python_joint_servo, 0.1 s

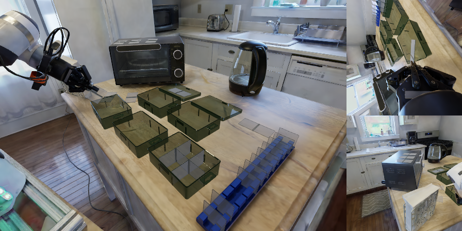R joints 13 0 19 -154 -71 125 59, 407 59 92, 42 -65 -63, -32 54 -78, 2. Camera 9 -560 384, 71 45 -54, 52 -85 -4
arm.servo_j([0.220, -0.002, 0.330, -2.682, -1.231, 2.177, 1.033])
arm.gripper.move(0.002)

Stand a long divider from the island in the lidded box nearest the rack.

arm.servo_j([0.147, -0.093, 0.250, -2.711, -1.148, 2.277, 0.877])
arm.gripper.move(0.000)
